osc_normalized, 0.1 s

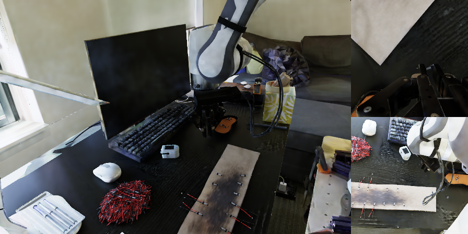R 474 -51 77, -5 0 -100, 70 72 -4, 15. Camera 158 611 497, 50 -75 -44, -84 -54 -5

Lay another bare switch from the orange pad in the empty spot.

[-0.031, 0.083, -0.017, 0.000, -0.008, -0.114, 1.00]
